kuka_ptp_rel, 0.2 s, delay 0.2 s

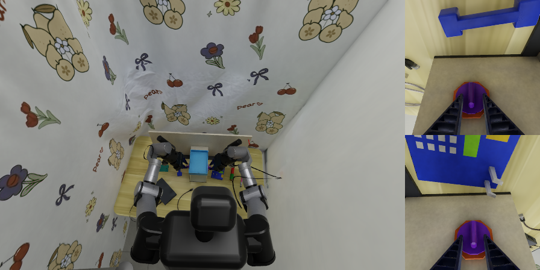R joints -55 -19 12 -57 -58 86 18, 466 -51 104, 1 48 -88, -100 2 0, 29. L joints -55 26 -9 -52 60 90 -9, 472 114 103, -1 -47 -88, 100 -2 0, 29. Camera -82 22 1413, 52 -1 -85, 2 -100 2

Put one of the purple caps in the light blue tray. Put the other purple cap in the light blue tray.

R: PTP_REL {A1 -0.05, A2 0.36, A3 -0.02, A4 1.04, A5 -0.07, A6 -0.65, A7 -0.23}
R: GRIP(27.9)
L: PTP_REL {A1 -0.14, A2 0.86, A3 -2.84, A4 0.49, A5 2.47, A6 -1.66, A7 -0.33}
L: GRIP(28.2)
